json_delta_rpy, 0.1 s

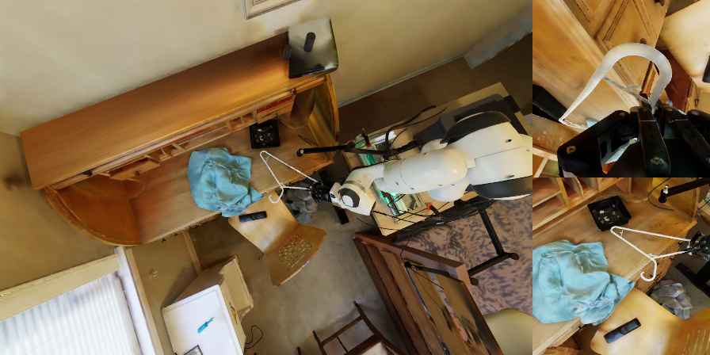R 459 -128 47, 49 -52 -70, 41 84 -34, 7. Camera 720 -140 1063, -6 -14 -99, -93 37 0

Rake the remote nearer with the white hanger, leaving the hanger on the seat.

{"arm": {"position": {"x": 1.6, "y": 10.2, "z": 1.8}, "rotation": {"roll": -0.4, "pitch": 0.3, "yaw": 1.1}, "grip": 0.00}}
